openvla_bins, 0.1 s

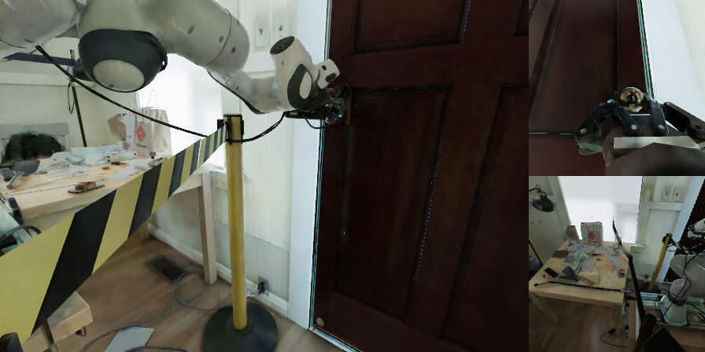R 238 -205 897, 57 37 74, -73 -18 66, 55. Camera 325, -1 -96 -28

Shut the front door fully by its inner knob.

129 128 129 128 128 128 41
